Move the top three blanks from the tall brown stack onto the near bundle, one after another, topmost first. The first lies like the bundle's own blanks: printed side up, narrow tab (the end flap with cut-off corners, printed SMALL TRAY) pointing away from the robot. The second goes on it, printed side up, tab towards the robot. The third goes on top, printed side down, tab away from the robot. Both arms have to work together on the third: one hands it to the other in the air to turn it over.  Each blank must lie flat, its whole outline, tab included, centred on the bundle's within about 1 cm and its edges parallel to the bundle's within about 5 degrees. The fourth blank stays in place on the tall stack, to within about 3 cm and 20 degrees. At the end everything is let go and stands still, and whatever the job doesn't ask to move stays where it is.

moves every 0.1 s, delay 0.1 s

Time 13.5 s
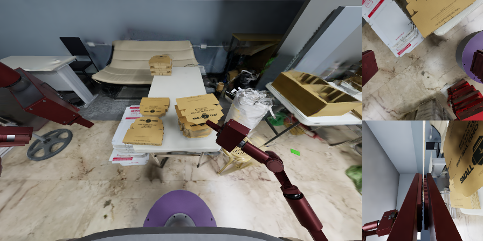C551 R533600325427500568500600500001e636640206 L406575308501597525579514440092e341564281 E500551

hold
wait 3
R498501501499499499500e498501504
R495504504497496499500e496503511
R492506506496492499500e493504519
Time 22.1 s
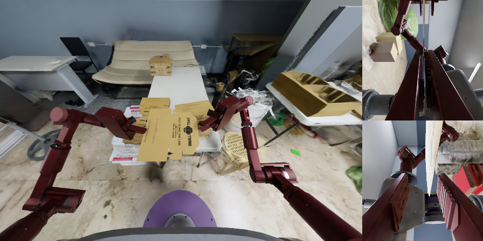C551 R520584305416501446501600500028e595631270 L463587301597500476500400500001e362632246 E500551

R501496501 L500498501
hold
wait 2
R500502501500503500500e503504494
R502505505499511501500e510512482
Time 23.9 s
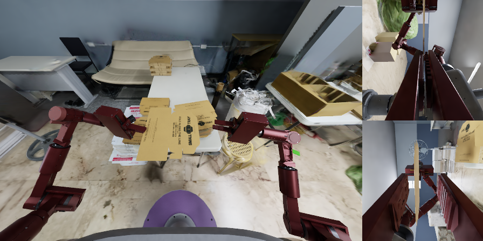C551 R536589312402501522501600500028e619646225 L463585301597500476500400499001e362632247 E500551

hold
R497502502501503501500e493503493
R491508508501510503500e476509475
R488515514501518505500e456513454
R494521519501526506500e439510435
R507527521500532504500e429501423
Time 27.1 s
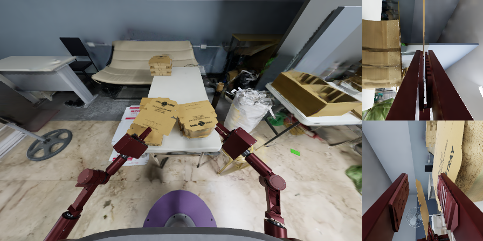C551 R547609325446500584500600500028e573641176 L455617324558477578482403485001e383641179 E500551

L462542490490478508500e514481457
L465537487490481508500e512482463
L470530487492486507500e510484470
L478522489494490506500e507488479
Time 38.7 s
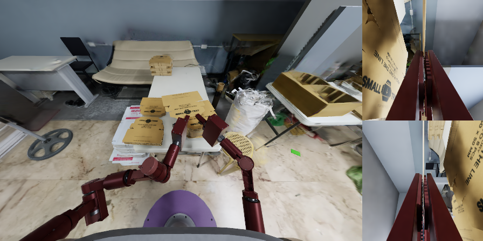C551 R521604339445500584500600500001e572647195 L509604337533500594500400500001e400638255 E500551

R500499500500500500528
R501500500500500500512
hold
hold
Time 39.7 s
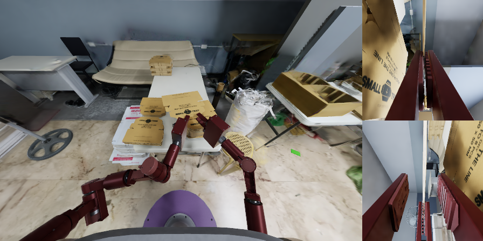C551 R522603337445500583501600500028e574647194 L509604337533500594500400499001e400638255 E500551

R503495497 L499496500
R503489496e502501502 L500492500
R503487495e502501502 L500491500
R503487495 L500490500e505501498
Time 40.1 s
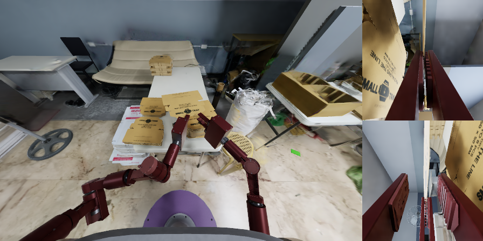C551 R523601335445500583500600500028e574647193 L509602337533500594501400499001e401638255 E500551

R502491497 L500494500e504502496
R501497499
hold
hold
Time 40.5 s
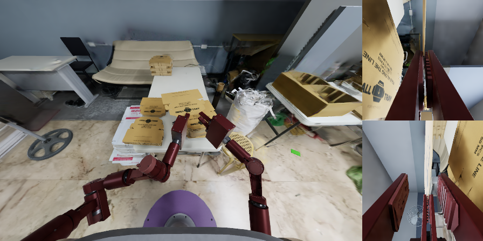C551 R524598334445500583500600500028e574647193 L509600337533500594501400499001e402638255 E500551

hold
R503504499500499500500e501500498
R509515494498496499500e499498492
R516525488497493499500e497495486
R521528482498492500500e496494481
R524524478500492501500e496493480
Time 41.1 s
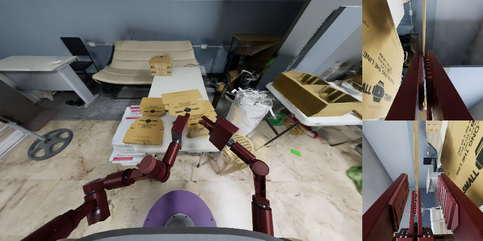C551 R529604331439502579502600499028e573646190 L509600337533500594501400499001e402638255 E500551

R523516479502493502500e497494483
R516508485502496502500e498496490
R506503494e499498496
hold
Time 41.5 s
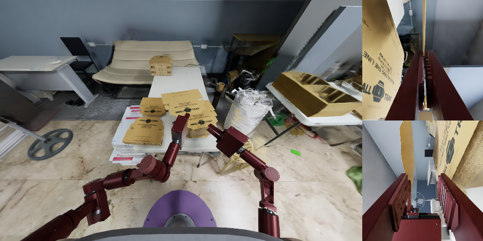C551 R537610324433500574501600501028e572643184 L509600337533500594501400499001e402638255 E500551

hold
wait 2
L498500501500500499500e498500499
L490500505501499497500e494502495
L480500509502497494500e489505489
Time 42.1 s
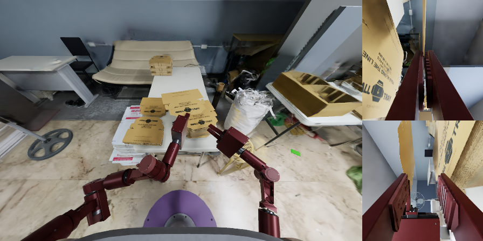C551 R537610324433500574501600501028e572643184 L508600337533499594499400499001e401639254 E500551

L471501512503495493500e484507484
L463503513504495492500e479508479
L455503513505495490500e473508473
L449505511506495490499e470507468
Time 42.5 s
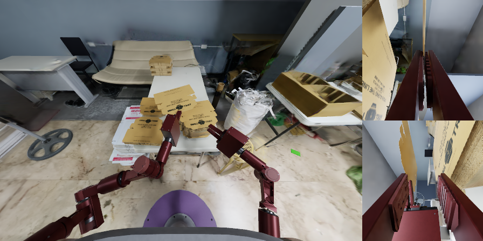C551 R537610324433500574501600501028e572643184 L495600342526490596487401493001e394641246 E500551

L446506507507496492500e467506464
L444507503508497493499e464503460
L445509499508499495500e462500458
L448511494508501498500e461496456
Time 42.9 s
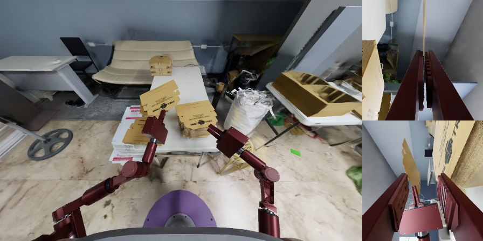C551 R537610324433500574501600501028e572643184 L472601345520476595475405482001e380643231 E500551

L452512489507503500500e461492454
L458515484505506503500e461487454
L463519480503508505499e460483455
L469523478501509507500e462479457
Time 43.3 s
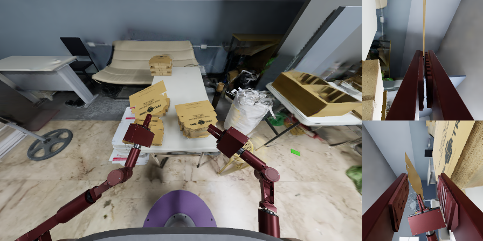C551 R537610324433500574500600501028e572643184 L453606340526468591473407475001e364639213 E500551

L475527476499510509500e465476460
L478529475497511510500e467474464
L481532475495511510500e469472468
L483533476493510511500e472472472
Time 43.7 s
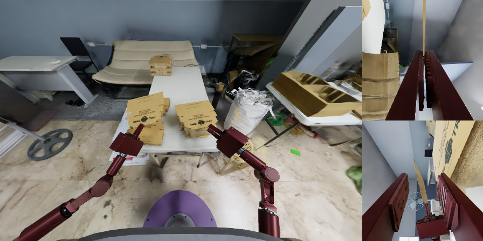C551 R537610324433500574500600501028e572643184 L443617330544474586481404481001e350630197 E500551

L484532478492508511500e476473476
L485530480492507510500e479475480
L487527482493506509500e483477484
L488522485494505508500e486481488
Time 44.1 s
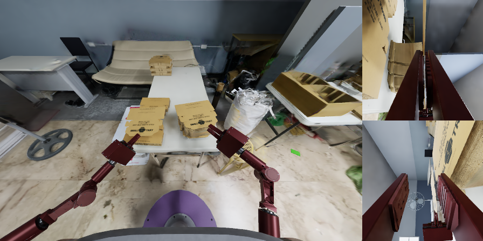C551 R537610324433500574500600501028e572643184 L437630321556491582493400493001e340619188 E500551

L491516489495503506500e490486492
L495509494497502503500e494492496
L498504497e498497499
hold
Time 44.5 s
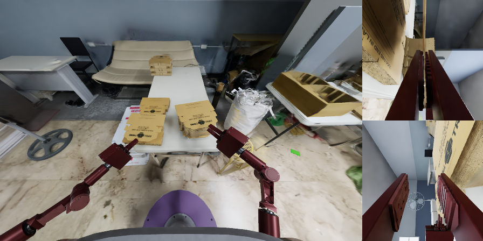C551 R537610324433500574500600501028e572643184 L434635317560499580499400500001e336614184 E500551

hold
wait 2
R499503501 L499505500
R498506502 L497511500
R497508503e510502500 L497514500500499500500
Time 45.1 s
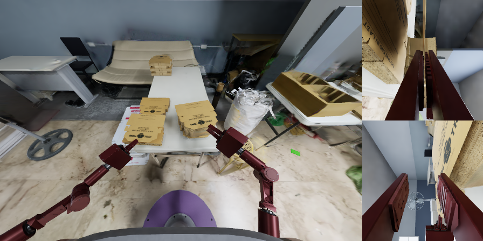C551 R536611324433500574501600501028e572643184 L434637317560500580500400500001e336614185 E500551

R497508503e513503500 L497513501e503503500
R497508503 L497514500
R497507503 L497511500
R497508503 L499510500
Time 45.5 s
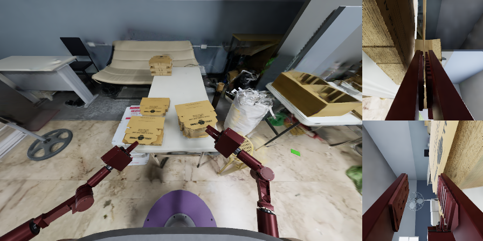C551 R535615325433500574501600500028e575644183 L432643317560500580500400500001e336614186 E500551

R496511504500499500500 L500511500
R495512505e507502503 L500512500
R493507507e506503506 L500507501
R491503509 L500503501
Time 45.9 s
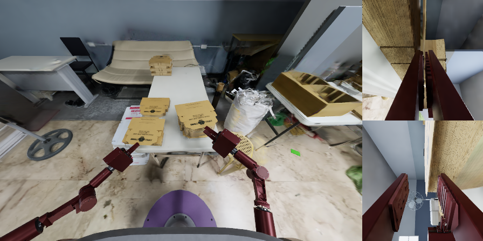C551 R533619327432500573500600500028e576644184 L432648317560500580500400500001e336614187 E500551

R491501511 L500502500
R495500507
R498499502500500500472 L500500500500499500524e503503496
R500500500500500500472 L500500500500499500524e503502496
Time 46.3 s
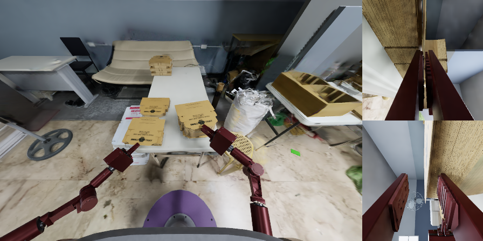C551 R531620330432500573500600501018e575645187 L432648317560500580500400500007e336615188 E500551

R500500500500500500492 L500500500500500500510
hold
hold
hold
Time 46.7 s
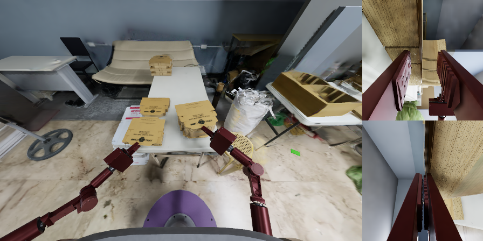C551 R531620330432500573500600501001e575645187 L432648317559500580500400500024e336615187 E500551

R500498500 L504500496
R500497500 L507500491
R500497500e507502501 L509500489
R500497500e508502501 L509500489
R500497500 L508500490
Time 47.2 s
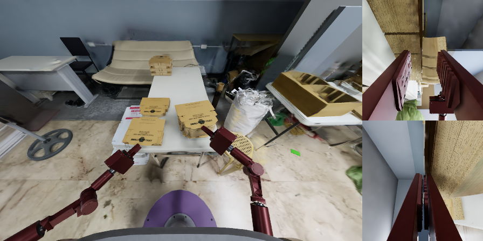C551 R531619330432500573501600500001e576645187 L435649314559500581500400500024e338616185 E500551

L504501495500500500476
L501500499500500500476
L500499500500500500495
hold
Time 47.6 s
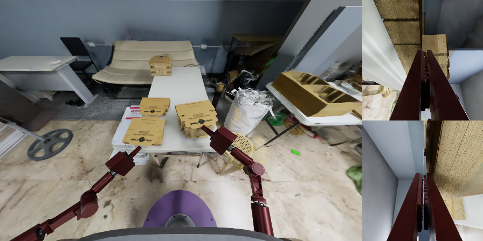C551 R531618330432500573500600500001e577646187 L436649312559500581500400500000e339616183 E500551

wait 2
R500497500 L500500506
R500495500 L501501512
R500493500 L501500515
R500494500 L501500512
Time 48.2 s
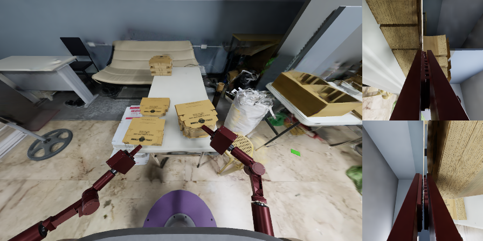C551 R530617330432500573500600500001e577646188 L437648315559500580500400499000e340617185 E500551

R500493500 L500499509e505506503
R500490500 L500499508e505506502
R500491500 L500498500500500500520
R500493500 L500496493500500500520
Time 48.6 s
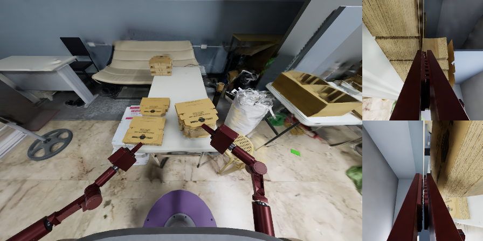C551 R530614330432500573500600500001e577646189 L437649318559500581500400500005e341620186 E500551

R500494500 L500496490500500500509
R500494500 L499497490
R500497500 L499499494
R500494500 L500494495500500500524
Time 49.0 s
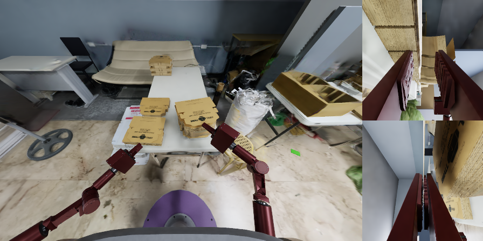C551 R530612330432500573500600500001e577646190 L437648315559500580500400500020e341618183 E500551

R500489500 L500489494500500500524
R500488501 L500490493500500500507
R500489501 L500489494
R500489500e504502506 L500487494
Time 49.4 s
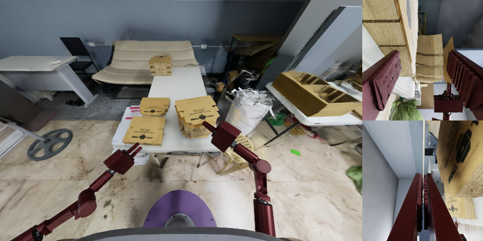C551 R530608330432500573500600500001e577647192 L437643313559500581500400500044e340616180 E500551

R500489500e505502506 L499488494
R500493500 L499494496
R500497500 Le503501496
Le504502497
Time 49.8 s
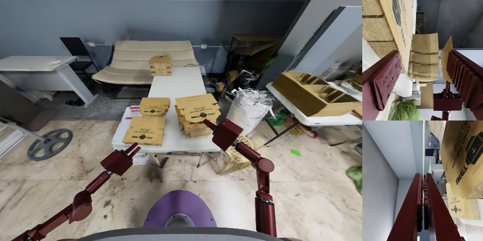C551 R531604330432500573500600500001e578647194 L436640311559500580500400500044e340615178 E500551

hold
hold
hold
R498499499499499501500e501500501
R492495498498496504500e504502505
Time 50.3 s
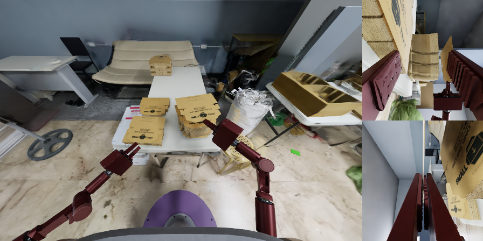C551 R530604330432500573500600500001e578647194 L436639311559500580500400499044e341615177 E500551

R484490495497492509500e509503510
R478486492496489513500e514505515
R474483489494485515500e518505519
R472481486491482516500e521506525
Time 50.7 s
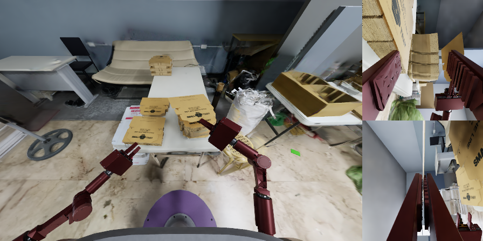C551 R523600327423493564486599493001e582649199 L436639311559500580500400499044e341615177 E500551

R474479483489480517500e524505528
R477480481487478518500e527504530
R482480481484476518500e529502533
R489481483482475517500e530500536
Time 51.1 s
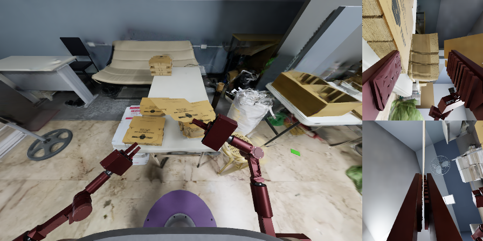C551 R513591320410481540467588467001e592650210 L436639311559500580500400499044e341615177 E500551

R496482485481475515500e531497536
R502483488480476513500e531495535
R508484493480477511500e530493534
R514485497479478510500e530491532
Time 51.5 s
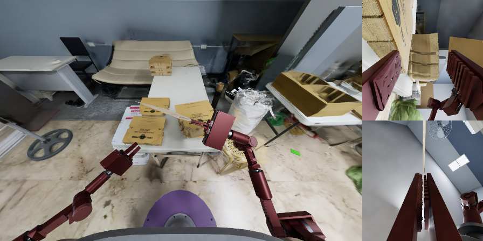C551 R511584313406469514468565431001e605649225 L436639311559500580500400499044e341615177 E500551

R519485502480481509500e528490529
R521485505481483507500e526489526
R522486508483485506500e523489523
R521488509486488505500e520489519
